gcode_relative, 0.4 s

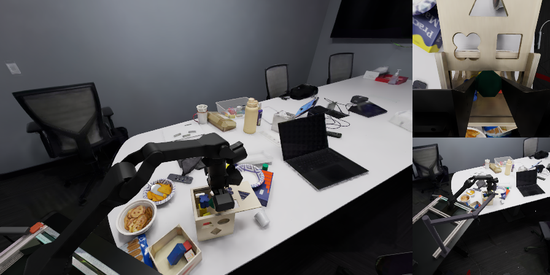R 409 -271 142, 2 -1 -100, -81 -59 -1, 35. Camera 32 -416 667, 76 37 -54, 41 -91 -4

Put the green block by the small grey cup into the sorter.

G91 G1 X-0.6 Y-0.2 Z-38.9 A0.5 B0.6 C0.0 S29.9
